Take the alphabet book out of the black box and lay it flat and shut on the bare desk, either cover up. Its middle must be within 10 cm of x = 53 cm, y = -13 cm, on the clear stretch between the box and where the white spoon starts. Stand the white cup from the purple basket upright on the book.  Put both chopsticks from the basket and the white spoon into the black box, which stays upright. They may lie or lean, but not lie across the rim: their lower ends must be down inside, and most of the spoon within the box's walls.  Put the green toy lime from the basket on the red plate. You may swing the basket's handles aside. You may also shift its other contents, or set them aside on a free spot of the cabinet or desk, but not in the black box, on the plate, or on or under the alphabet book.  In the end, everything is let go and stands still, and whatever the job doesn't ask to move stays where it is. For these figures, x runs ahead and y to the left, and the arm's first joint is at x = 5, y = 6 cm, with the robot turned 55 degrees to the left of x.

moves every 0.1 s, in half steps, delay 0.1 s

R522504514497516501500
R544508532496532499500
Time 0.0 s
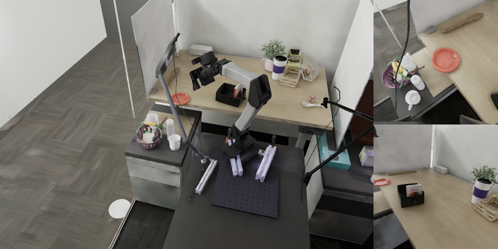C541 R514727591451567555576502565074

R559512542491544499495
R567516547489552498495
R567520547488554499500
R567524547487554498500
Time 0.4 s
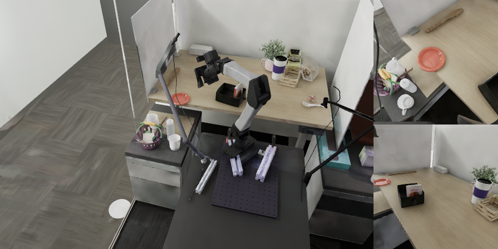C541 R523727598464569563589504546069

R568526545487554498496
R567524547487554498500
R568524545487554498495
R568524545488554499500
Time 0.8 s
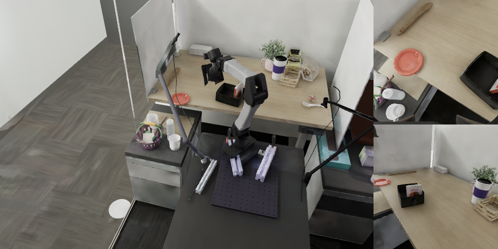C541 R534730605482573566598505521064

R568524543488554499500
R568524543488554499500
R567524544488554499500
R568524543488556499500
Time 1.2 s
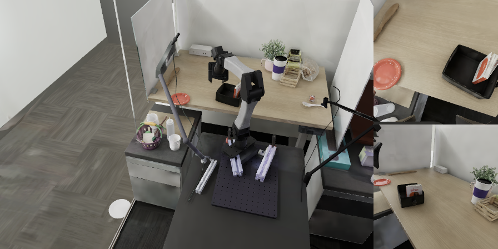C541 R544732612499576565600505495062

R568524543488556499494
R568524543488556499494
R569524544489554498495
R570526542489554498500
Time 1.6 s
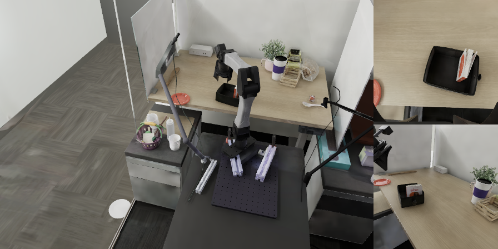C541 R554734618516579559595504469055

R575534543491552499495
R575538543491550499500
R563536532491540499500
R549540523494528498500
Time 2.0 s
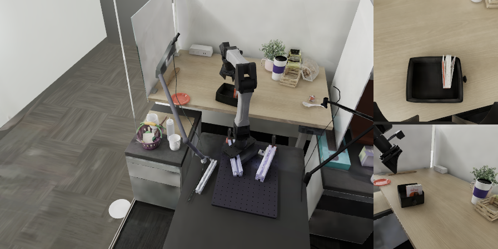C541 R565737625530581550585502447050

R539538517496516499500
R536540514496510499500
R532546507491508499500
R526552501489504498500
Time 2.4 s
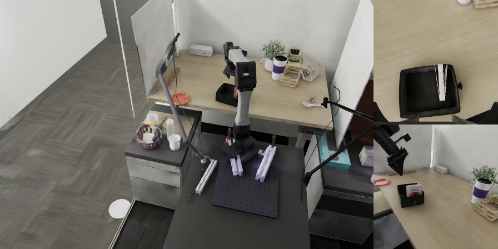C541 R570738629533580551581504441050

R521554497487502498500
R520556492485502497500
R519558489484502499500
R518560491484500499500
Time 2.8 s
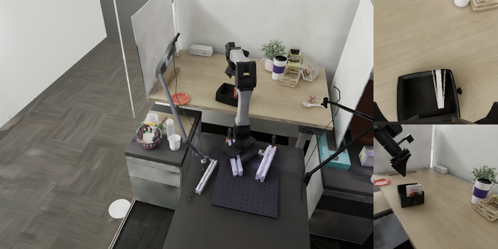C541 R572739631534579551580505440050

R519560489484500499500
R513556487484500499500
R507554483483498501500
R504550483483498501500
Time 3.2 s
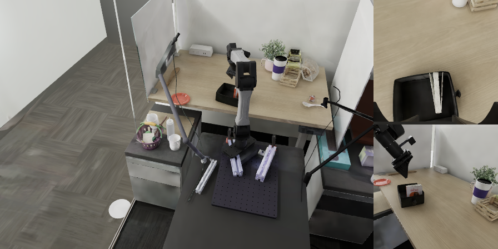C541 R574741632535579551579504439050

R503548485484500502500
R504548486486500500500
R506546484486500500500
R504540486487500501500
R503524492493500500500
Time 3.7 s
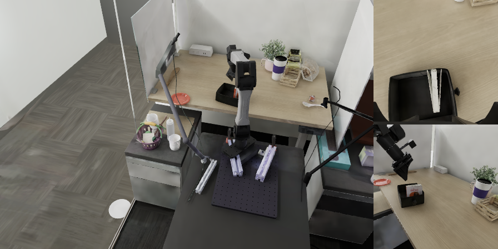C541 R575746630535581547579501439050

R499508497
hold
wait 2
R506518513500494500500
R512538529500488500500
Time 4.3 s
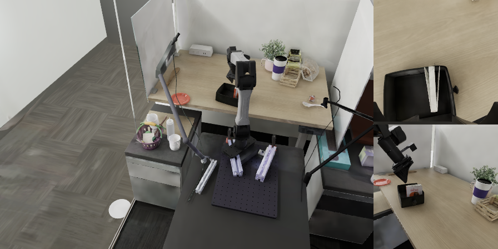C541 R575747631534581547580501440050

R518554531496488499495
R519560525493490500495
R511540512494494498500
R508530513
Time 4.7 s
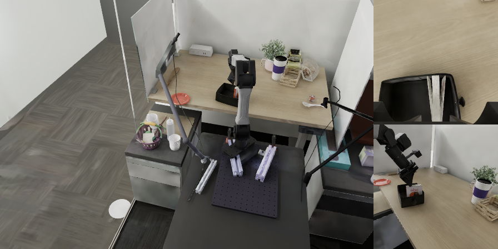C541 R578756636532582547582500443045

R510524514
R512526515
R510522507
R508520506
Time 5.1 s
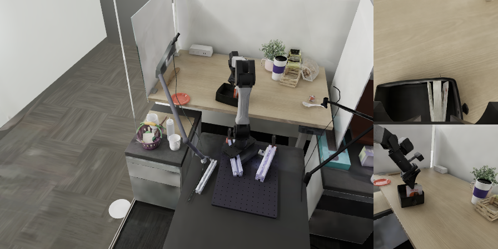C541 R579759638532582547583500444045

R506516509
R508518510
R509520508
R509518508
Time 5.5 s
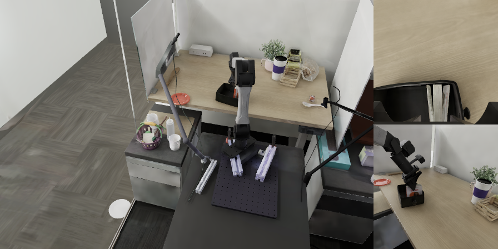C541 R580761640532582548583500444045

R509516508
R507512504
R505508503
R502504501
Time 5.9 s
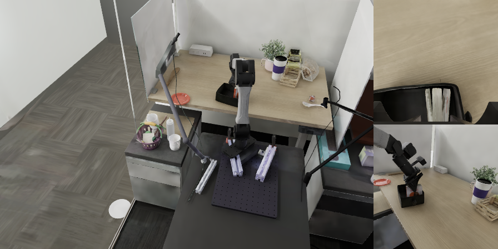C541 R580763640532582547583500444045

R502504501
R502504501
R502504501
R503504499
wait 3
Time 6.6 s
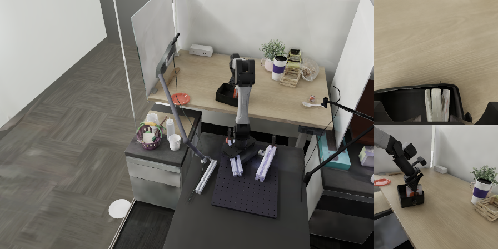C541 R581764640532582547583500444045

R500500500500498500460
R500500500500500500460
R500500500500500500470
R501500498500500500489
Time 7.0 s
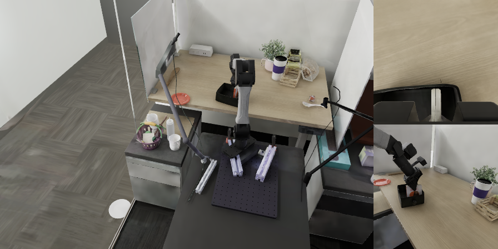C541 R581764641532582548583500444011

R501500498500500500489
R501500498500500500489
R484486494
R469472492
R463448490
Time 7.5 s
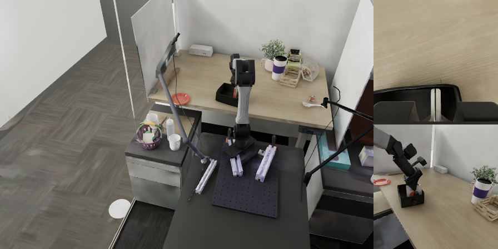C541 R581764640532582547583500444011

R461422493
R468394505509500501490
R477368523519502501490
R485352533526502501490
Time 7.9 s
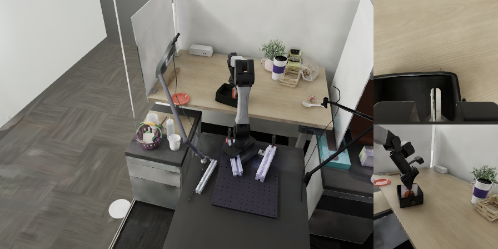C541 R577758635531587539583494445011

R487350530524502499490
R487382523522502500490
R486414524522502500490
R487444516517502499490
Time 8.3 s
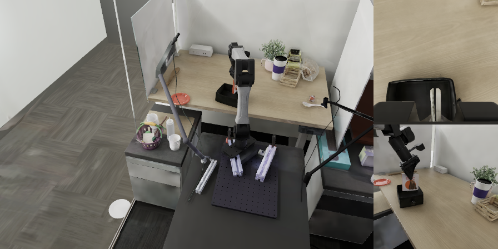C541 R577745638531585543583497445011

R488452511514500500490
R488452511514500500490
R488452511514500500490
R488454511514502500490
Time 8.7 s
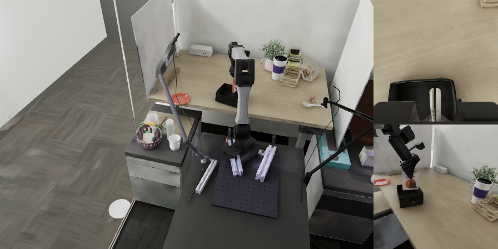C541 R576744638531585543583497445011

R493462507512502501490
R499472502508502498490
R503484499
R503494499
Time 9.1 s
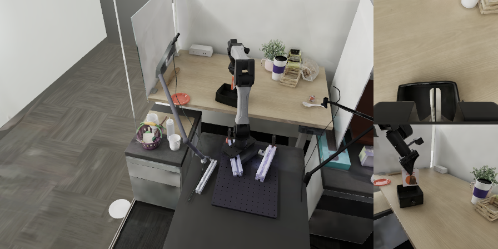C541 R575739639532582548583500444011

hold
hold
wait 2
R526506498511506509490
R551508496521512519490
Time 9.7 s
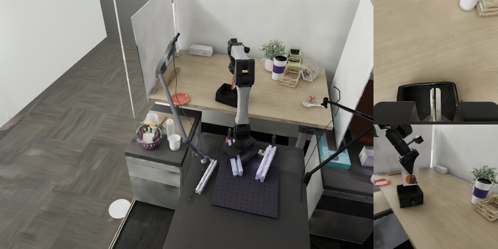C541 R576739640532581550583502444011

R569514483526516527490
R581524472523520530490
R571534473521516533490
R561540473522514536490
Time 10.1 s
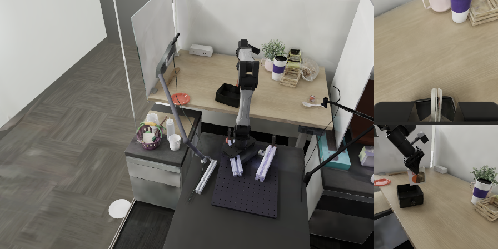C541 R589736640530572562574523437011

R557544476523512537490
R555542474523512537490
R555546474525510538490
R555548474525510538490
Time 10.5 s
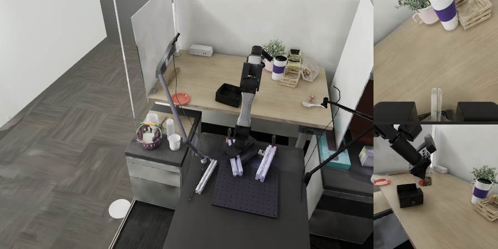C541 R602739638527563572563545437011

R557554473527510539490
R554558473526510541490
R553562471526510541490
R554566473526508541490
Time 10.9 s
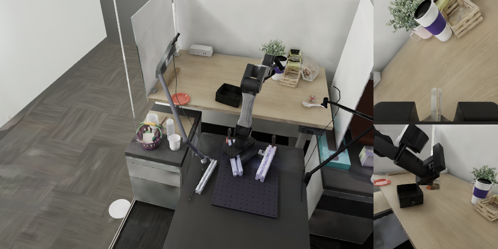C541 R616742637527551582550565443011

R530566477514504536490
R527584477509502537490
R534596477513504538490
R532592478510504535490
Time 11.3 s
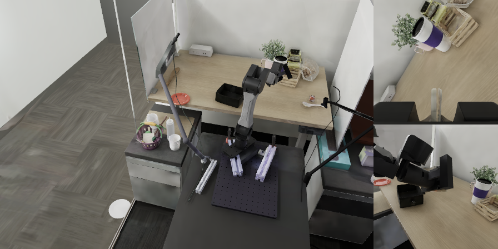C541 R625744636526539588541578453011

R540600469508506539490
R542598473513506538490
R534588474511506534490
R528606468506506538490
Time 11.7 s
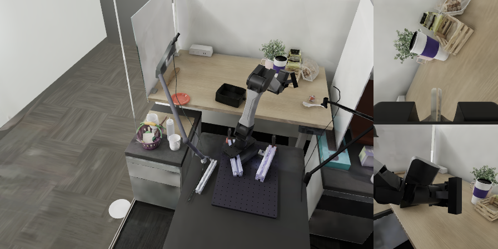C541 R635751635529531591530587461011

R522606474507504536490
R519600474507502533490
R507604471500500529490
R493596474496498524490
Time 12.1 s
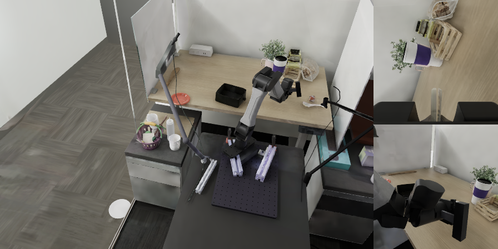C541 R641759634529526592521592467011

R487588477494498520490
R487578477493498517490
R488574475493498514490
R488572475493498514490
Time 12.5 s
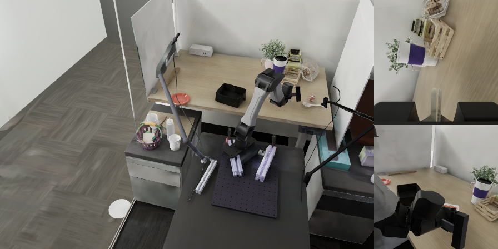C541 R641764634528526592519593468011

R488574475493498514490
R487576472493498514490
R487574472491500513490
R487574472490500515490
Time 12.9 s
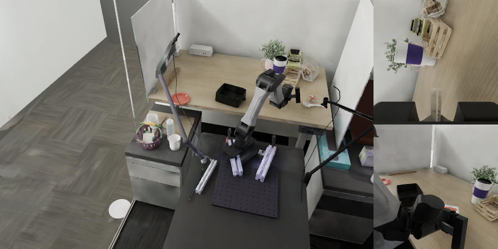C541 R641767635528526593518593469011

R489566473491500513490
R489560473491500513490
R489556473492500512490
R489554473492500512490
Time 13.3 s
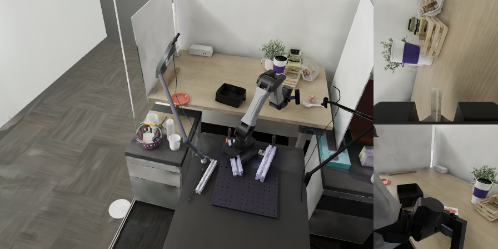C541 R641769634528526592518593468011

R489554473492500512490
R489556473491500513490
R490548479492498512490
R492526487496498507490
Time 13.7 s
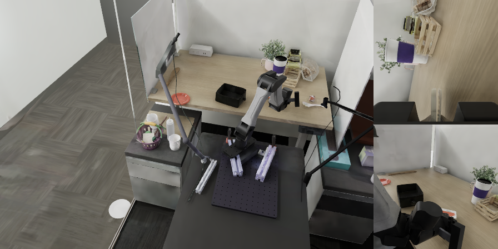C541 R640775632527530591514593465011

R496506495
hold
hold
hold
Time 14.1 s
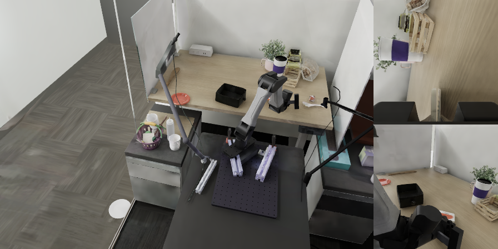C541 R640775631526531592513593465011

R500498500500500500526
R500498500500500500526
R500498500500500500523
hold
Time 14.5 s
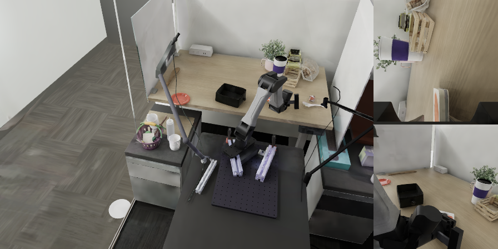C541 R639775631526531592513593465038

hold
hold
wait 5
R495496475
R488496449
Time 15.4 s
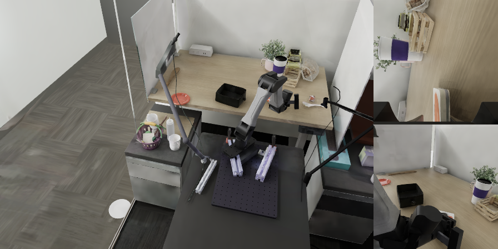C541 R639776630525532591512593464037

R483490431
R484474434506498492500
R482450445505496489500
R481430453504496491500
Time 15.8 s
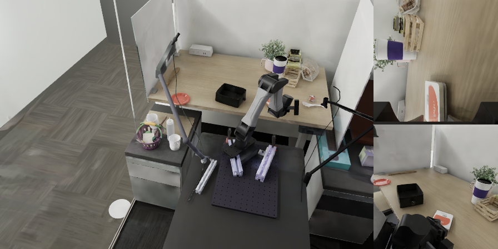C541 R636777618527534590507593463036

R503408478496500488500
R527400496488506485500
R554422512479514477500
R585434523476520467500
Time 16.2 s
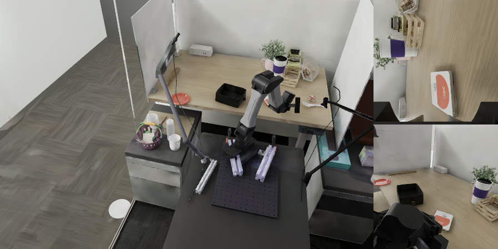C541 R635767613527543586503589455036

R599458525470526466507
R595474523463528468507
R595480523461528469506
R598486522461530469500
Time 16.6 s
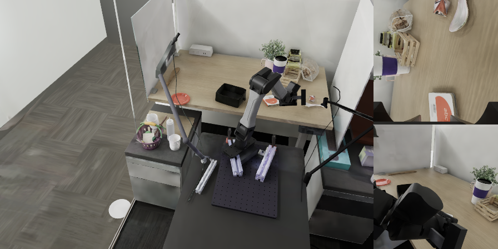C541 R648763615541555573504579438044

R599496520458530472500
R595506515456532476500
R594506514454530475506
R594500514456530476506
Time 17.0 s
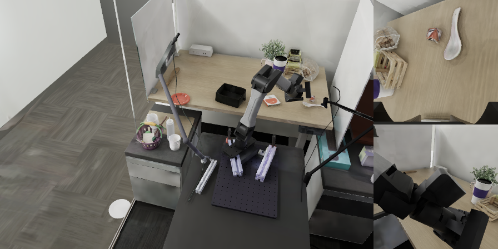C541 R660764616554566552499563422047

R594498514456530476505
R593498516456530476500
R566496513468522479500
R560496511470520480500
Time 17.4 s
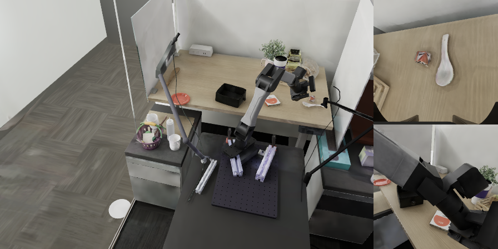C541 R673765618565570529491545411051

R554498509469518485500
R557496516472516484500
R539496517481510485500
R531496515483508486506
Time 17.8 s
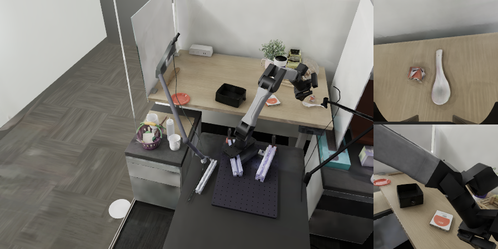C541 R680765617570570514485534407051

R526498515483508489506
R527498518485506490500
R524500518485506490500
R523500520487506491500
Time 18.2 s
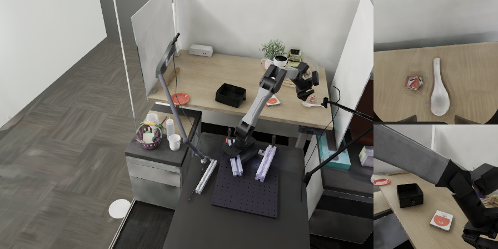C541 R683765617572569506481527406057

R522500522487506491500
R520500520487504491500
R514500519490502493500
R508500520494500494500
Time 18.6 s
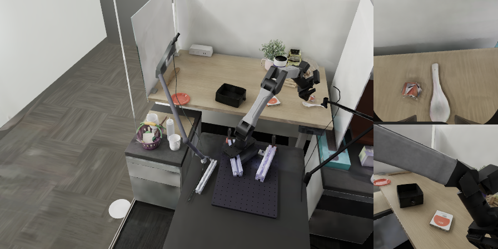C541 R686765617573568499478522405057

R504500519496500495500
R501502520496498495500
R501504520496498495500
R500504522
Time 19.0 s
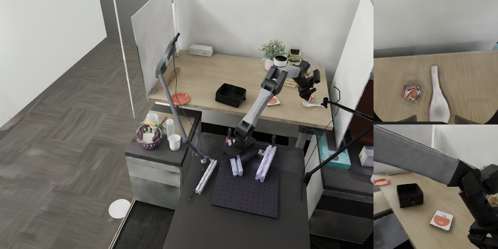C541 R687764617574568498477521405057

R498504518
R498502511
R503498502
R506496499
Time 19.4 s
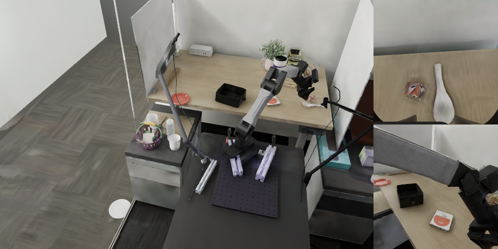C541 R686765620574567498479521405057

R504498498
hold
hold
hold
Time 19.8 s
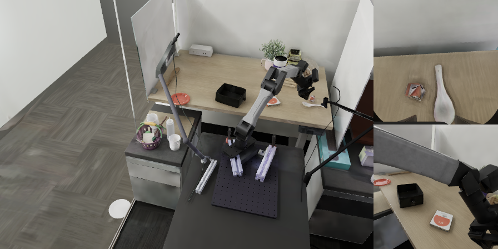C541 R686765620575566498479521404057

R512504493
R521508490498504499500
R527510489
R531512482496506499500
R534510477494506498500
